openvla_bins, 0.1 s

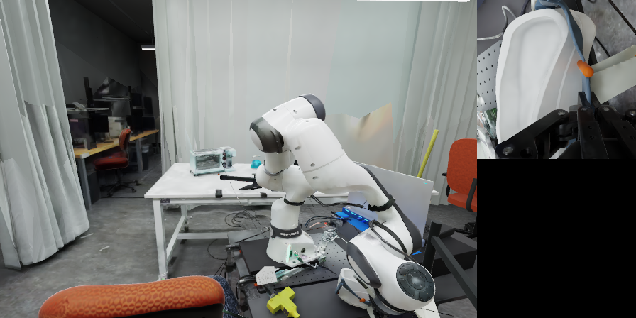R 422 455 726, 19 61 77, -10 79 -60, 5. Camera 665, 0 -97 -22

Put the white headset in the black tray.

128 128 128 128 128 128 1
